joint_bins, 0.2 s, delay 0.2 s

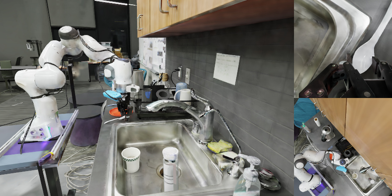R joints -103 -52 92 -141 63 120 -83, 441 -100 143, -2 -3 -100, -47 88 -1, 38. Camera 374 -1026 556, 20 93 -30, 98 -21 -1

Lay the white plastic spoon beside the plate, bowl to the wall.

127 129 129 129 126 128 129 0
